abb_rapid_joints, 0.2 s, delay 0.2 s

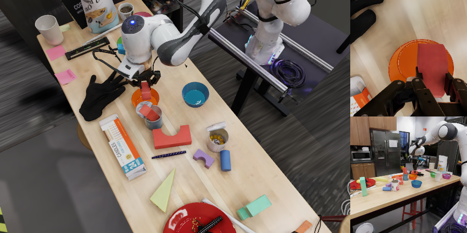R joints -4 22 -10 -101 4 124 -71, 634 -142 104, 0 0 -100, -83 56 0, 30. Camera 934 366 976, -31 -33 -89, -74 68 0
MoveAbsJ [-4.0,22.1,-9.5,-101.1,4.2,123.7,-71.4], vmax, fine, tool0;
g_MoveTo 30.1;

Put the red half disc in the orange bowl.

MoveAbsJ [-3.3,25.3,-9.4,-98.3,4.9,123.9,-67.5], vmax, fine, tool0;
g_MoveTo 0.0;
